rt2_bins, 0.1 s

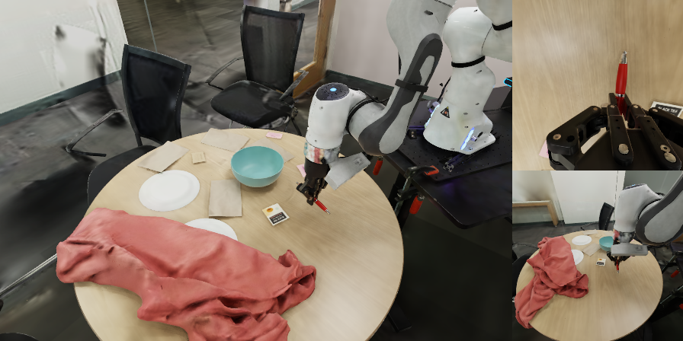R 517 64 48, -1 -1 -100, 93 37 -1, 12. Camera 878 616 699, -25 -72 -65, -95 32 0

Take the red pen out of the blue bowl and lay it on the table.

0 128 128 124 128 128 128 255
